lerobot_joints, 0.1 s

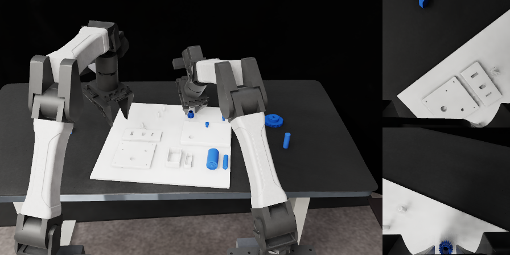R joints 15 137 112 -26 0 0, 563 -97 30, 62 17 -77, 27 -96 0, 32. L joints -16 127 125 -85 -6 -58, 396 115 125, 8 9 -99, 67 -74 -1, 50. Camera -542 -43 776, 81 -4 -59, -5 -100 0
{"right_j1.pos": 15.3, "right_j2.pos": 136.8, "right_j3.pos": 112.5, "right_j4.pos": -25.8, "right_j5.pos": 0.0, "right_j6.pos": -0.3, "right_grip.pos": 43, "left_j1.pos": -16.3, "left_j2.pos": 127.3, "left_j3.pos": 124.9, "left_j4.pos": -84.5, "left_j5.pos": -6.0, "left_j6.pos": -58.1, "left_grip.pos": 67}

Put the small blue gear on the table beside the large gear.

{"right_j1.pos": 15.1, "right_j2.pos": 137.0, "right_j3.pos": 112.7, "right_j4.pos": -25.6, "right_j5.pos": -0.1, "right_j6.pos": 0.1, "right_grip.pos": 42, "left_j1.pos": -16.3, "left_j2.pos": 127.3, "left_j3.pos": 124.9, "left_j4.pos": -84.5, "left_j5.pos": -6.0, "left_j6.pos": -58.1, "left_grip.pos": 67}
